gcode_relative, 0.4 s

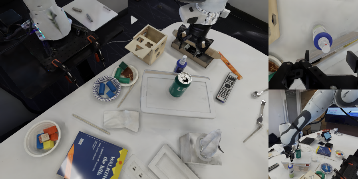R 570 316 225, 0 -1 -100, 100 6 0, 69. Camera 693 -178 728, -30 34 -89, 74 68 1

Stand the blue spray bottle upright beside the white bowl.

G91 G1 X-0.2 Y-0.3 Z-0.3 A0.0 B0.0 C0.0 S69.9
